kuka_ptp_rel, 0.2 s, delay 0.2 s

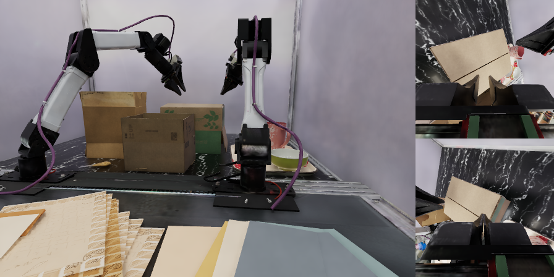R joints 0 116 120 -56 -35 0, 480 -202 247, 51 58 -63, 37 -81 -45, 0. L joints -30 124 133 -54 17 -27, 437 -25 252, 45 -60 -67, -33 -80 50, 25. Camera -557 -257 250, 97 12 -20, 12 -99 0

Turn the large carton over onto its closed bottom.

R: PTP_REL {A1 -2.00, A2 2.20, A3 2.30, A4 -3.24, A5 -3.05, A6 -1.12}
L: PTP_REL {A1 2.96, A2 0.53, A3 0.41, A4 -2.23, A5 2.74, A6 -5.04}
L: GRIP(47.6)
